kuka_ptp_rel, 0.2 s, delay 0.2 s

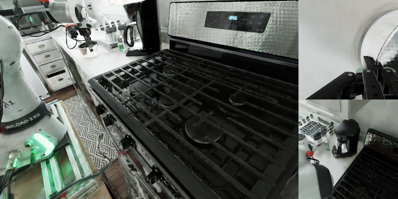R joints 40 36 16 -103 -3 151 60, 401 589 60, 2 26 -97, 9 96 26, 7. Camera 125 -504 361, 43 67 -61, 79 -61 -12

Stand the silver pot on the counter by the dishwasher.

PTP_REL {A1 0.06, A2 0.00, A3 -0.08, A4 -0.03, A5 -0.07, A6 0.07, A7 0.15}
GRIP(4.0)
